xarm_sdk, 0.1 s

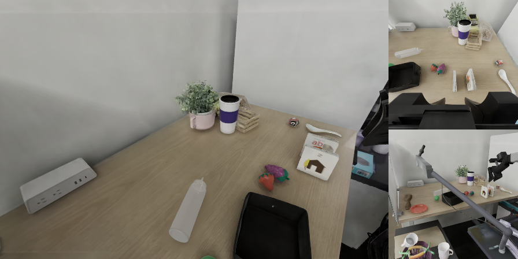R 381 -44 179, 75 1 -66, 0 -100 0, 50. Camera 491 513 450, 55 -64 -53, -77 -63 -4
arm.set_servo_cartesian([380.9, -43.7, 179.0, -179.7, -48.9, 0.0])
arm.set_gripper_position(578)

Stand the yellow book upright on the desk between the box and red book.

finish()
